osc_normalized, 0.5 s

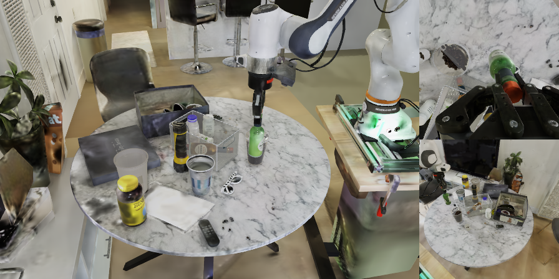R 495 215 271, -2 -1 -100, 22 98 -1, 25. Camera 631 1159 797, 2 -84 -54, -100 -2 0

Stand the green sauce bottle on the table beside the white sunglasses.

[-0.067, 0.044, -0.522, -0.007, 0.003, -0.001, 1.00]
